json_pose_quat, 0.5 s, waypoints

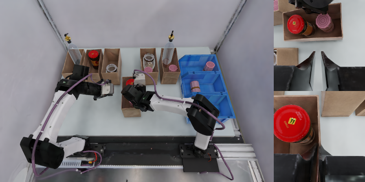R 314 12 129, 86 -1 -51, 1 -100 4, 3. L 240 157 233, 20 -79 -58, -95 -1 -31, 12. Camera -170 7 951, 51 2 -86, 1 -100 -2
{"right": {"position": [0.314, 0.012, 0.129], "rotation": [0.016, 0.868, 0.017, 0.496], "gripper": 0.003}, "left": {"position": [0.240, 0.157, 0.233], "rotation": [0.206, 0.583, -0.671, 0.408], "gripper": 0.012}}

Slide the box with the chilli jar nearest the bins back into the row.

{"right": {"position": [0.319, 0.016, 0.140], "rotation": [0.006, 0.860, 0.008, 0.510], "gripper": 0.000}, "left": {"rotation": [0.206, 0.583, -0.672, 0.409], "gripper": 0.011}}
